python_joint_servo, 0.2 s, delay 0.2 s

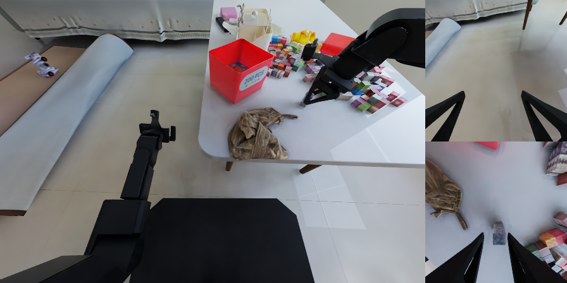R joints -91 60 99 -102 -87 14 68, 541 -264 38, 13 19 -97, 82 -57 0, 42. L joints 5 -10 -1 87 1 0 -34, 602 270 -195, 84 7 -53, -1 -99 -15, 99. Torso joints 280. Base. Camera 220 24 320, 51 1 -86, 0 -100 -1
right.servo_j([-1.584, 1.049, 1.719, -1.772, -1.518, 0.238, 1.194])
right.gripper.move(0.042)
left.servo_j([0.081, -0.166, -0.015, 1.516, 0.020, -0.003, -0.590])
left.gripper.move(0.099)
torso.move(0.280)
base.move(0.000, 0.000, 0.000)

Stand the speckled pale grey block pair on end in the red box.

right.servo_j([-1.590, 1.049, 1.719, -1.764, -1.524, 0.237, 1.195])
right.gripper.move(0.043)
